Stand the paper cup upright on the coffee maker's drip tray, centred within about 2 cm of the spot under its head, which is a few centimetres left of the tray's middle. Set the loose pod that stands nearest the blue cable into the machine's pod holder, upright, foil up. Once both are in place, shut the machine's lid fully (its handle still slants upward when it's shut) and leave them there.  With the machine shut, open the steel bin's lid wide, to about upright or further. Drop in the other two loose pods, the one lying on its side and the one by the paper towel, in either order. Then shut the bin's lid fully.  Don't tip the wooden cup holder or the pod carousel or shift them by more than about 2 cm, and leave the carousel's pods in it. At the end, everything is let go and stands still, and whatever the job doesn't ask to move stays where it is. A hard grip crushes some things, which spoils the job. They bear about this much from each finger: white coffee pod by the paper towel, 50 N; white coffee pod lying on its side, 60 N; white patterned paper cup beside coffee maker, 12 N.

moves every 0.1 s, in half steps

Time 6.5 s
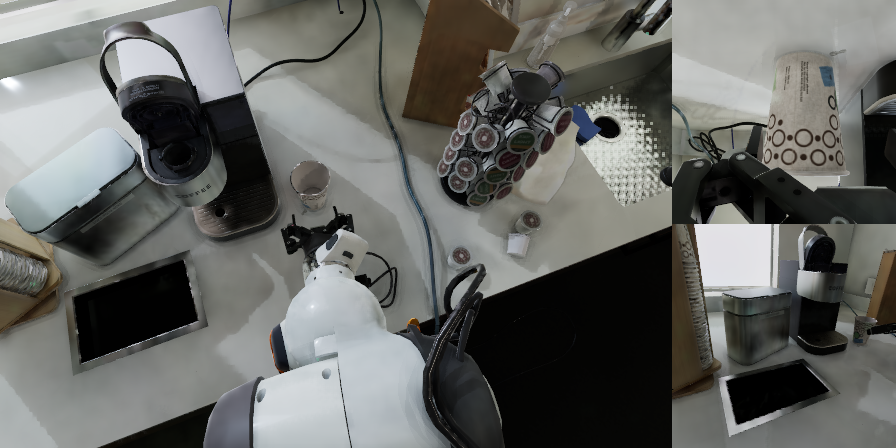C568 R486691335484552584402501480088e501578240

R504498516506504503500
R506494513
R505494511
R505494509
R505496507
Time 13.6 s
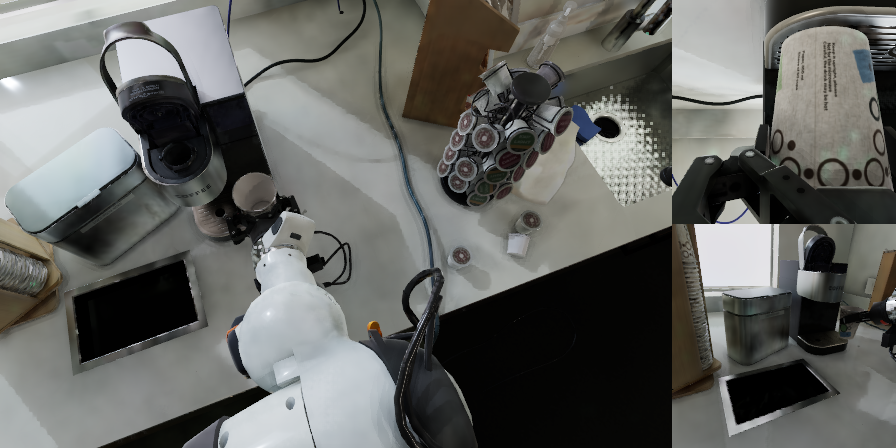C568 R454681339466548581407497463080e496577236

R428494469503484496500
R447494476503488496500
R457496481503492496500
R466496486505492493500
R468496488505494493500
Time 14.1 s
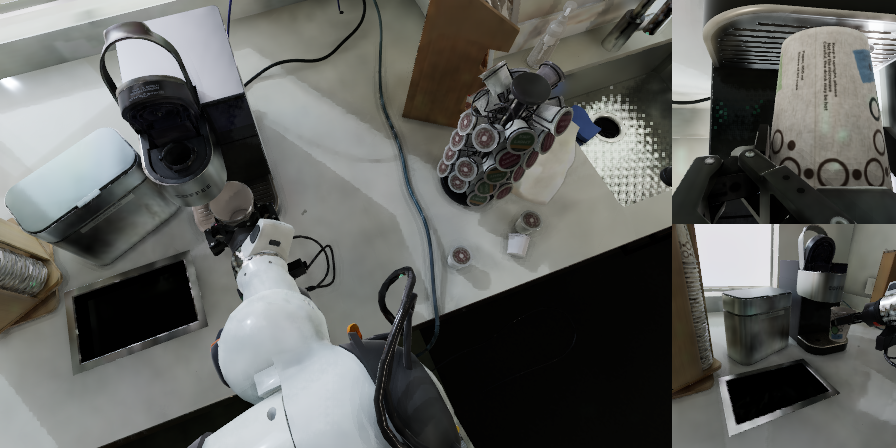C568 R444681334460548578410497456080e494577235

R472496489503494496500
R481496494503496496500
R483496496503498496500
R483496496503498496500
R481496496503496496500
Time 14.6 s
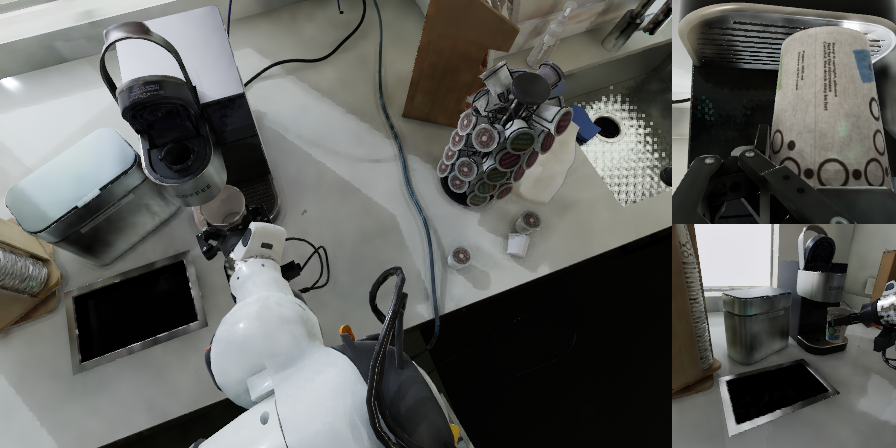C568 R440681332458547577412497453080e493577235

R484496498503498496500
R486496500503498496500
R486496500505498495500
R490496501505498495500
R492494503505500495500
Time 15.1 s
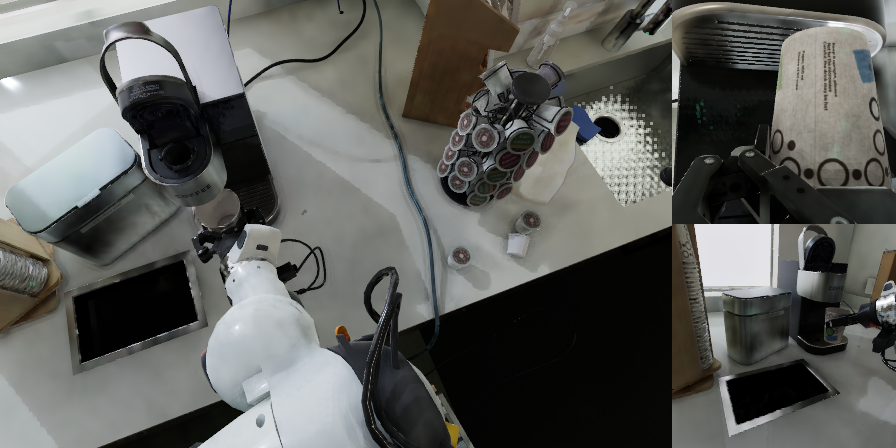C568 R438681331456548576412497452080e492577235

R497496504505500495500
R497496506505500495500
R499494506503500496500
R499496506503500496500
R499496506
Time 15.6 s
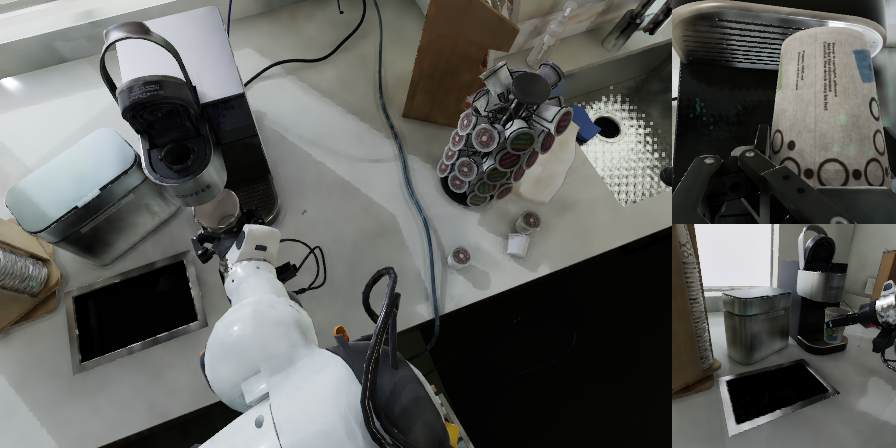C568 R437681331457548577413498451080e492577235

R497496506
R499496504
hold
hold
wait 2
R490502517
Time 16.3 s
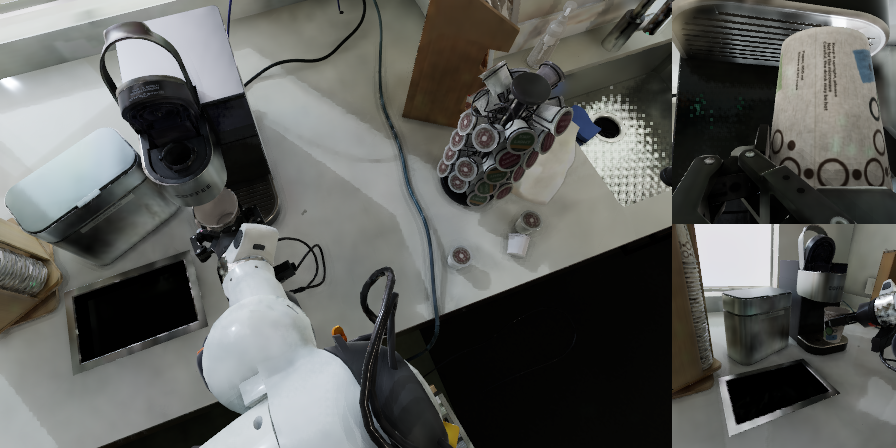C568 R437681331457547577413500451080e492577235

R478504533
R466506549
R457510558502498502500
R464514547
R465524543
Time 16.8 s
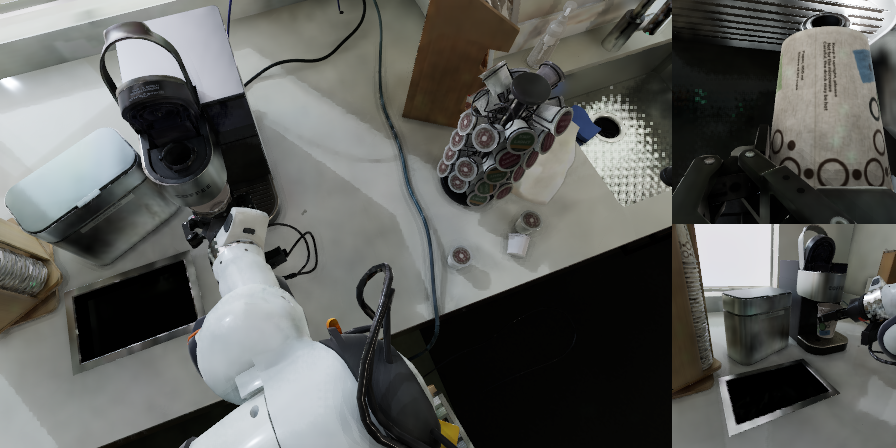C568 R432679338457547577413500451080e491578236

R468528538
R470528536
R475532529
R481536523
R486534514
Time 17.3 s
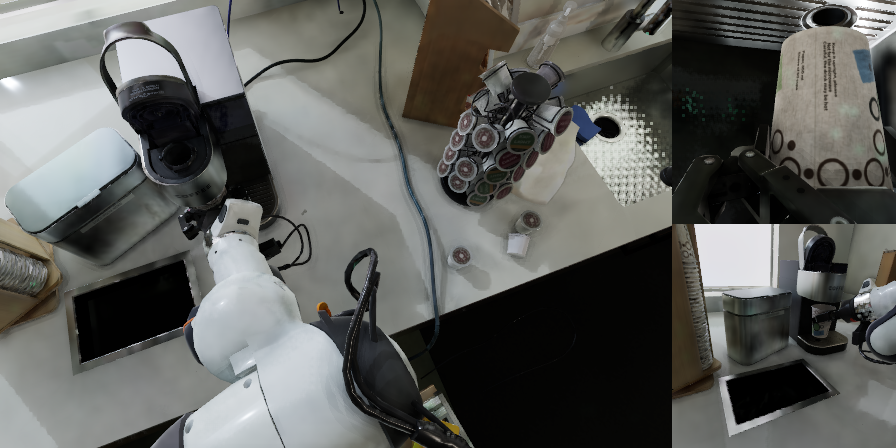C568 R429682343457547577413500451080e489582240

R489534509
R493532505
R495530505
R494528503
R494526503
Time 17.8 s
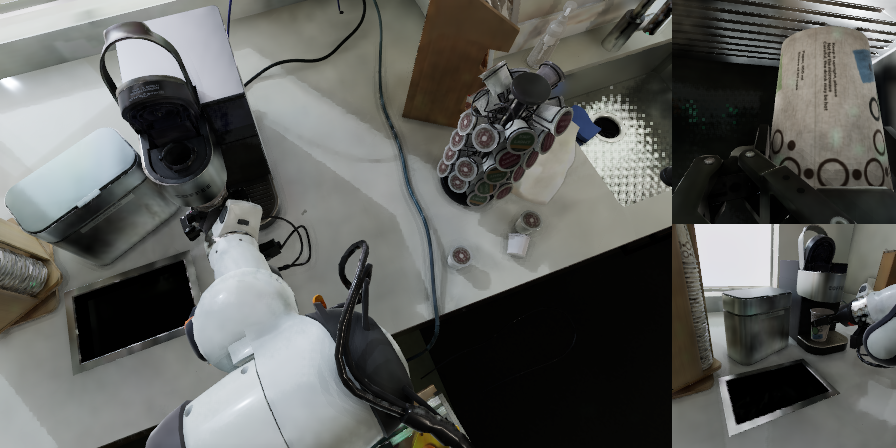C568 R429686343457549576413499451080e488584242

R494522503506500501500
R494516503506500503500
R494514503506500503500
R496512502506500503500
R496510502506500503508
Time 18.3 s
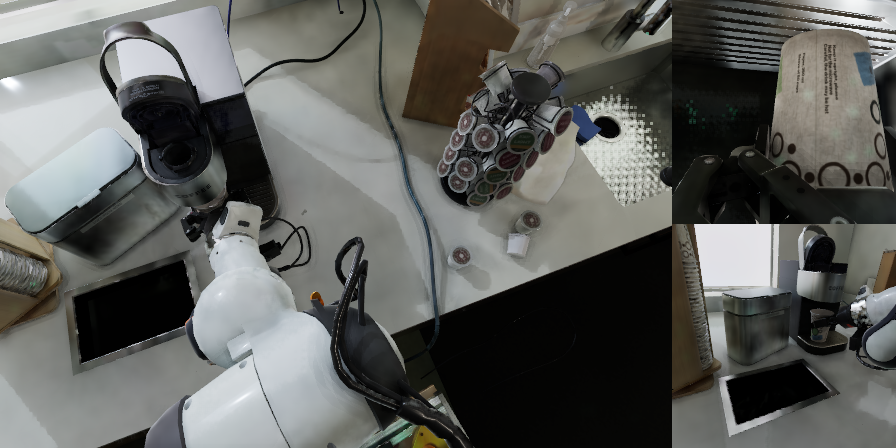C568 R428687343457548576413500451080e487584243

R496510502504500501508
R496512502504500501506
R499508504
R499504504
hold
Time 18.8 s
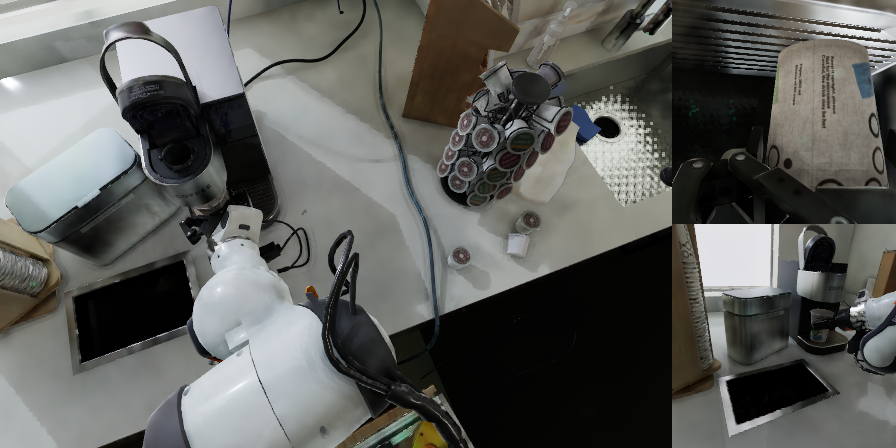C568 R428688344456546577413500451088e486587245

R502496502
R502496500
R502496498
R502496498
R502498498
R502498498
R502498498
R502498498
R502498498
R502498498
R502498498
R501498496
R501498496
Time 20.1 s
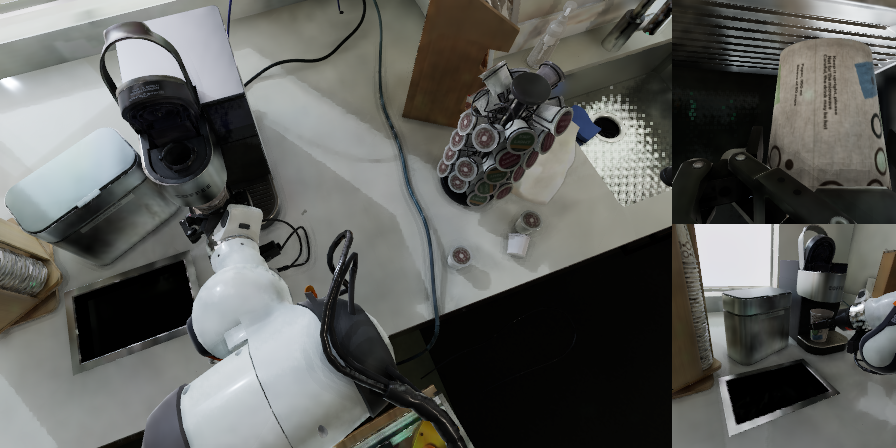C568 R428688344456546578413500451088e486587245

R501498496
R501500496
R515488472
R528474450496500499500
R533466439
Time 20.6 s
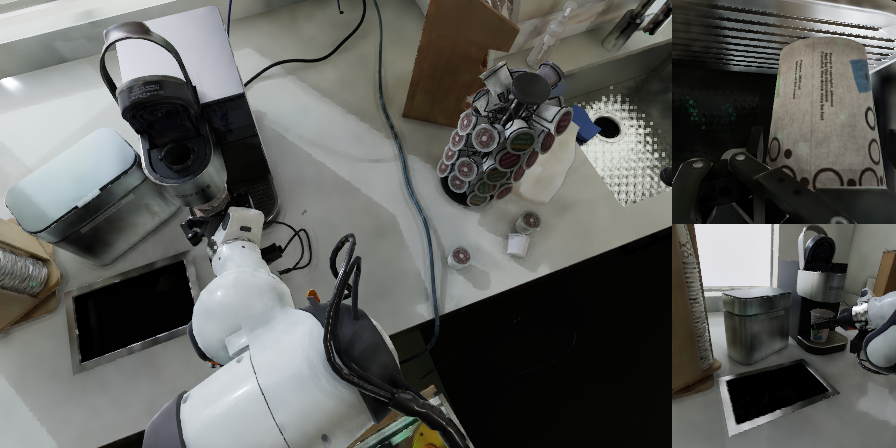C568 R429687341456546577413500451088e487585243

R541456428496500499500
R545452422494500499500
R547454422494500499500
R559458426485504494500
R570462433477506491500
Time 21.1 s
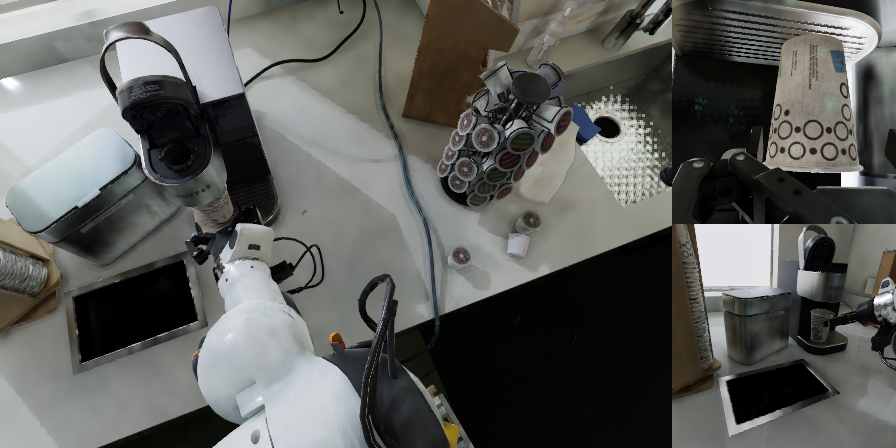C568 R437680329458550576413501451088e493575231

R584468449468510486500
R596468460462514483500
R601472467462516485500
R603476469466518486500
R603484471470520488500
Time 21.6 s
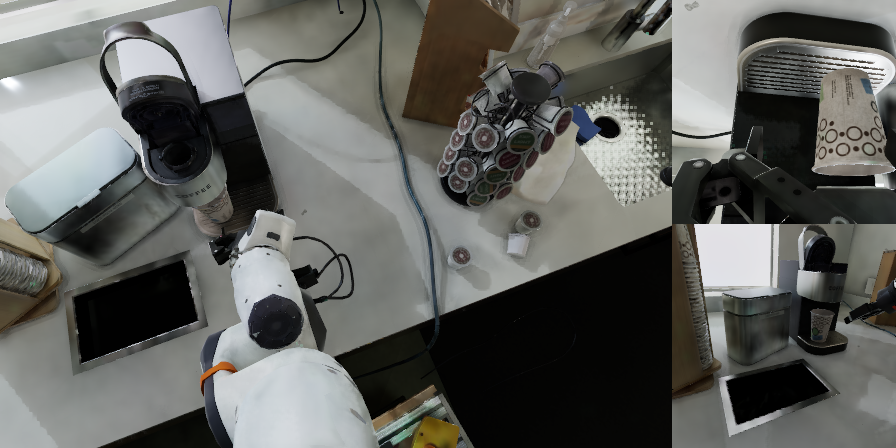C568 R454676324471569566409501458088e505565210

R601492473472520489494
R600498476477520491494
R596498478481518490495
R598500482483518490500
R599500484483518490500
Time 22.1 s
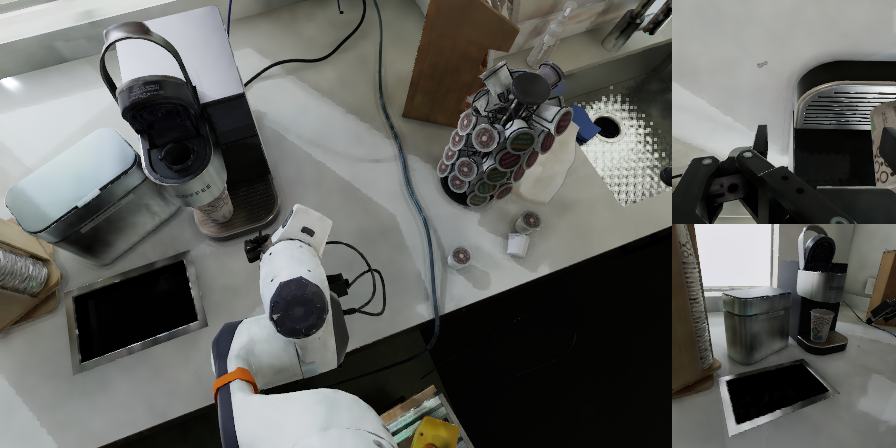C568 R471676320482579559405500470082e510563198

R599498486483520492500
R597498486483522494493
R597498486483522494493
R595498486485522496494
R595498486485524496500
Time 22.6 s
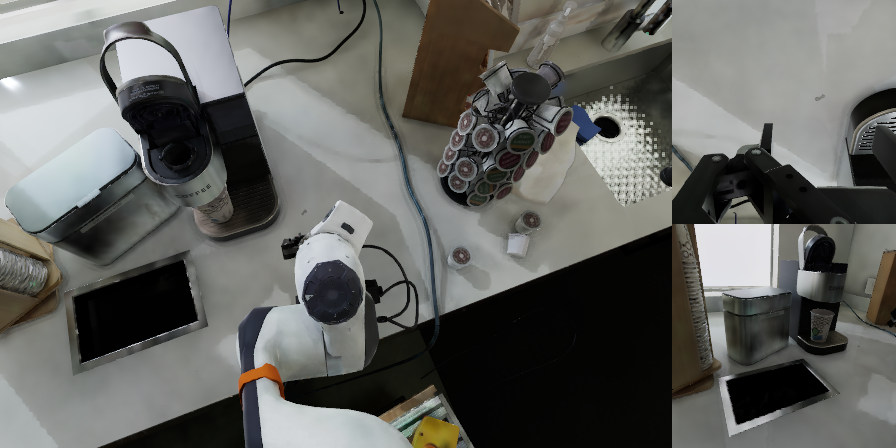C568 R492678316493586550401501484074e510564190

R597500486488524498500
R597500488488526498500
R599500490488526499500
R599502490490526499500
R602502491490526499500
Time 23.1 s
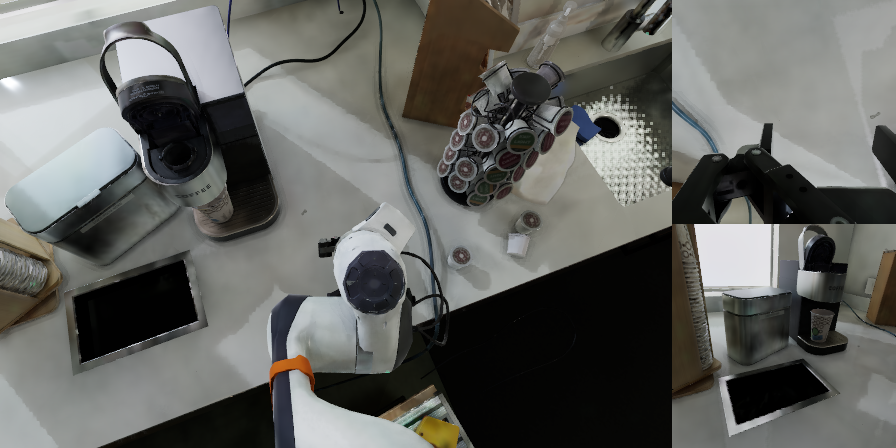C568 R510679313500590544400501498074e509564187

R602502491490528499500
R602502491492528499500
R600502492492528499500
R600502494492528501500
R602504495492528501500
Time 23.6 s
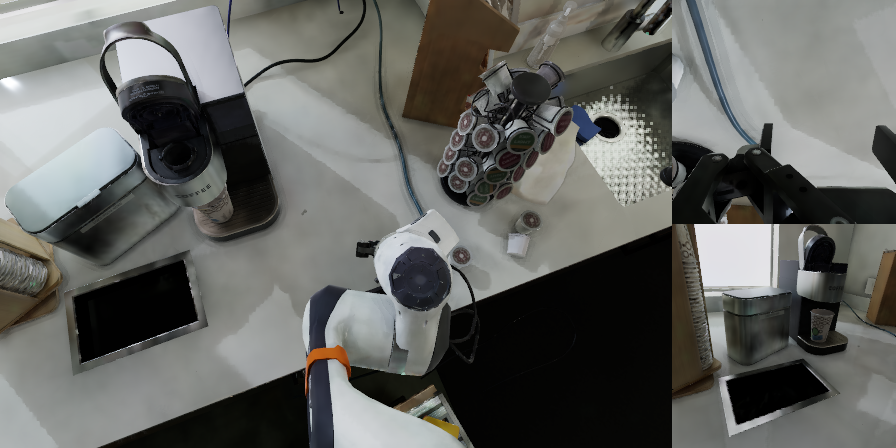C568 R528681309506592539401500514074e509564187

R602504497494526501500
R605504499494526501500
R605508501494526501500
R605510505492526501500
R578510510494520499500
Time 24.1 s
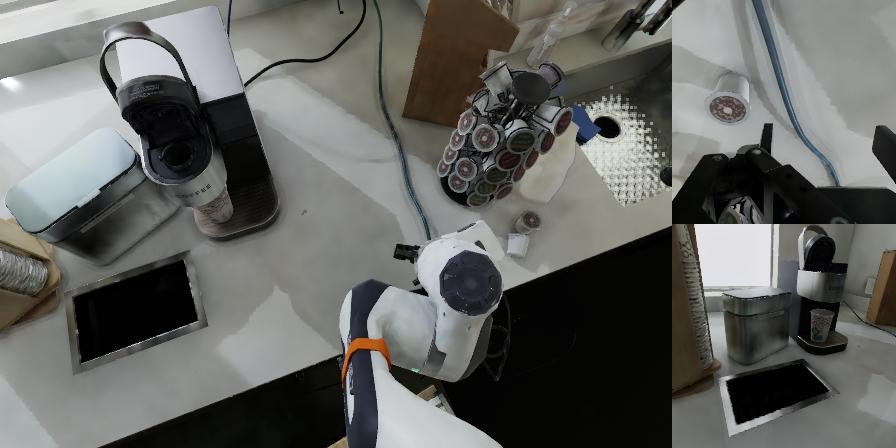C568 R545682306510593536404499529074e510564188

R572510513494518499500
R566510514494516499500
R568508512494516501500
R566508512496516500500
R560506513496514499500
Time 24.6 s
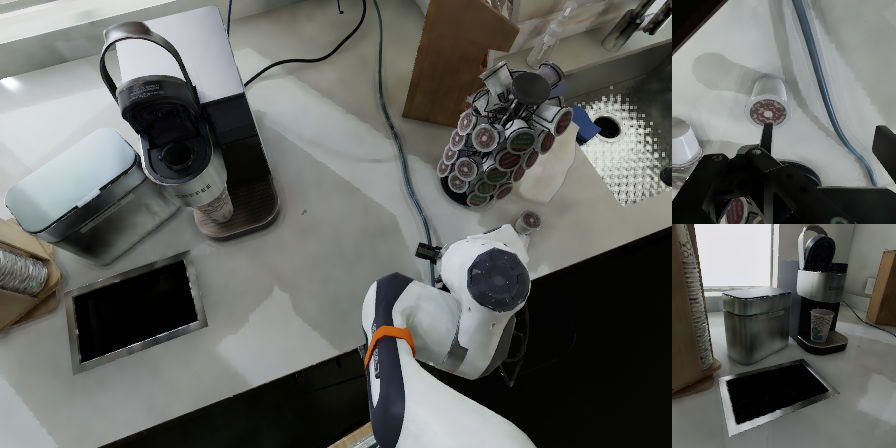C568 R555684304512593534407499536074e511563191

R548506514496510499500
R542504515496508499500
R538504515496508499500
R538504515496508499500
R538504513496508499500
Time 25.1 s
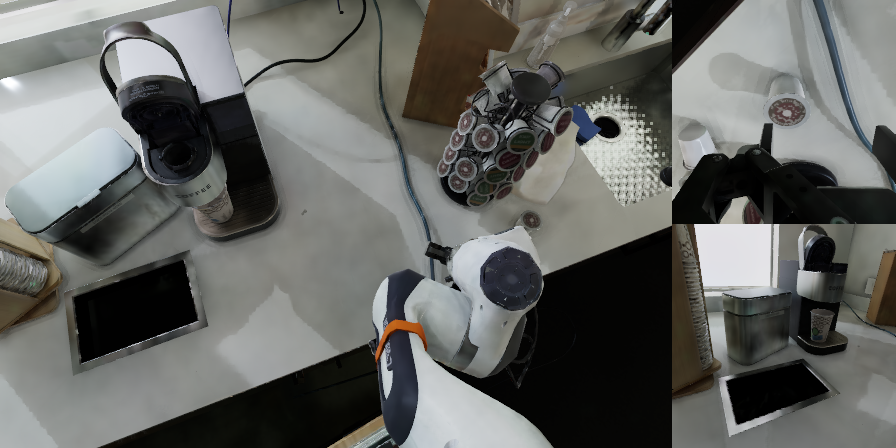C568 R559684304513593533408499539074e512563193

R538504513496506499500
R536504514496506499500
R532504514496504499500
R526502515
R524502513
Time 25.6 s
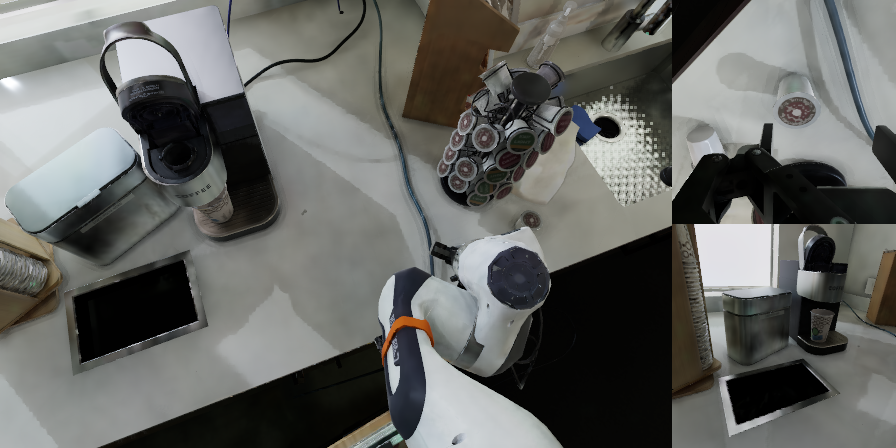C568 R561685304513594533409499541074e513563194

R522502513
R522502513
R518502514
R513502510
R505502507
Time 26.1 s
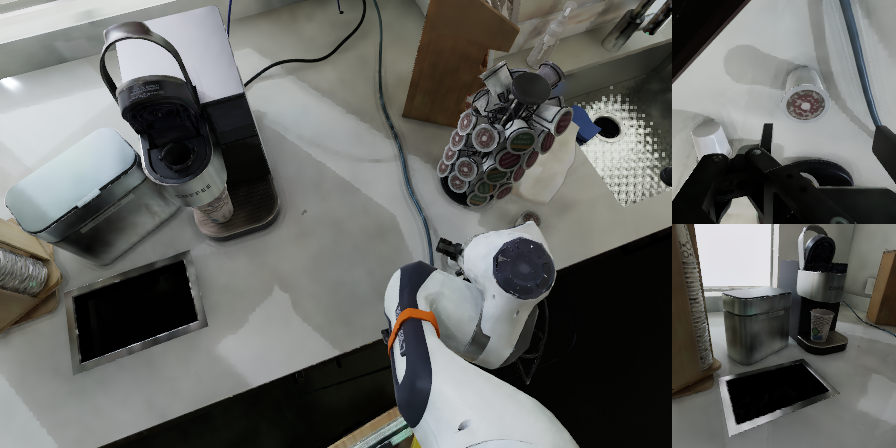C568 R564685306514594531409500541074e514563196

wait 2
R496498497
R496498497
R496498497
R496498497
R496498497
R498498496
R498498496
R500498496
R500498496
R500498496
R498498496
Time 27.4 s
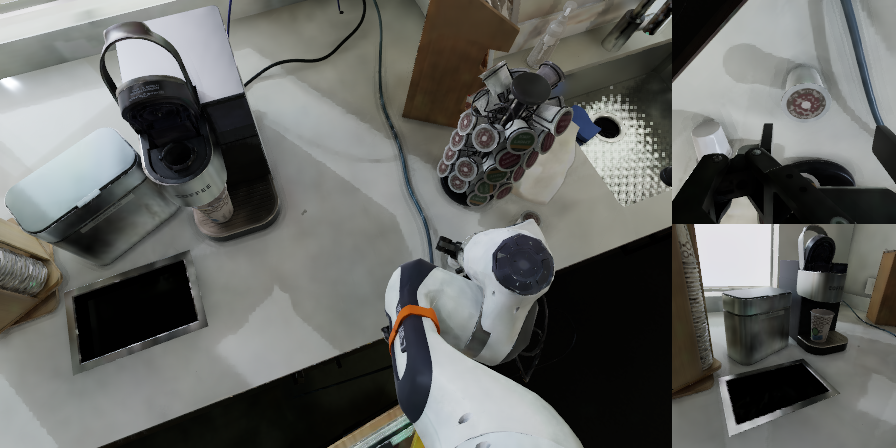C568 R564685306514594531409500542074e514563197

R498498496
hold
hold
hold
hold
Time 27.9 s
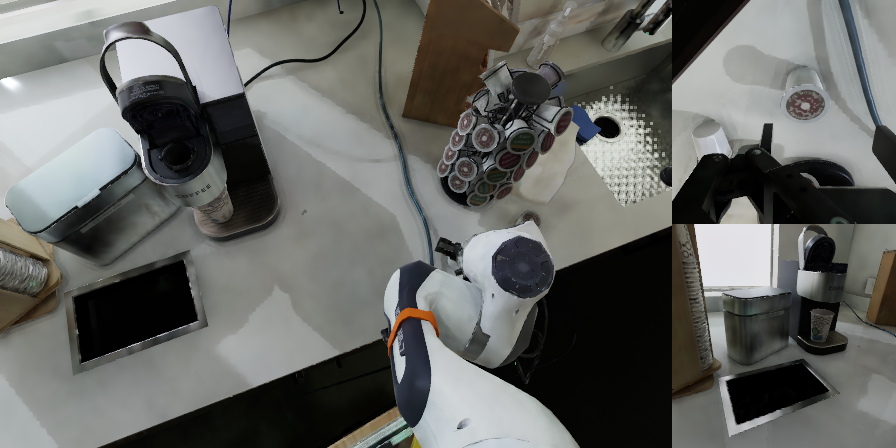C568 R564685305514594531409500542074e514563197

hold
R507520505
R511538511
R516552516
R519562524502502500500
R522564528
R522562530
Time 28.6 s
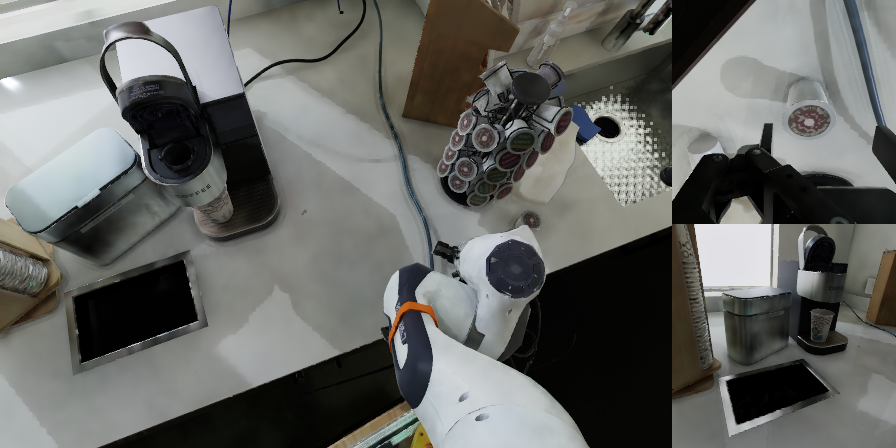C568 R564691306514594530409500542074e516564202

R520546528
R520540530
R520534530
R518532530
R516528528
